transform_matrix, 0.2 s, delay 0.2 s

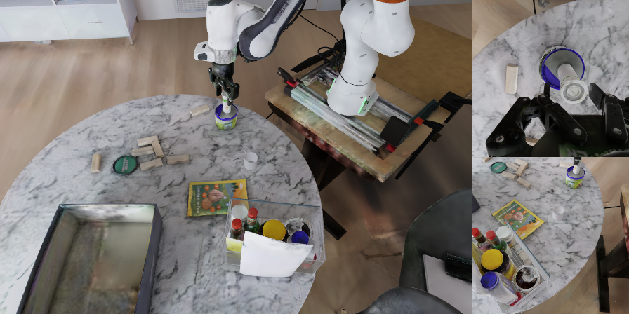R 424 -247 139, 1 0 -100, 4 100 0, 62. Camera 914 383 842, -39 -46 -80, -76 65 0
matrix: -0.999 0.037 0.009 0.424 0.037 0.999 0.001 -0.247 -0.009 0.001 -1.000 0.139; gripper: 0.062

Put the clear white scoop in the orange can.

matrix: -0.994 0.110 -0.002 0.430 0.110 0.994 0.004 -0.207 0.003 0.004 -1.000 0.196
